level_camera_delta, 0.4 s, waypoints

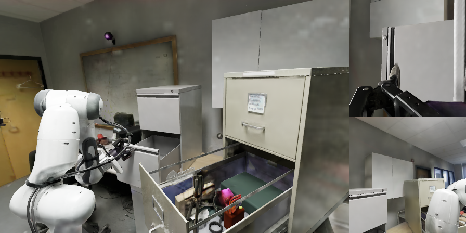R -287 389 1005, 73 -39 57, 20 91 37, 88. Camera 764, -1 23 97, 100 5 0

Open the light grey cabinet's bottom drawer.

R506514509481502511499
